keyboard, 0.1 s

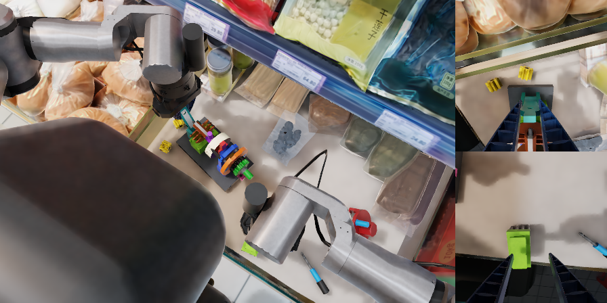R 84 814 77, 0 100 0, 92 0 -40, 51. L -107 790 375, -2 100 1, 70 0 71, 24. Camera 886, 0 94 33, 100 0 0

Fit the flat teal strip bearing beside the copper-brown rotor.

R> x1 L> d1 f2 s1 x24
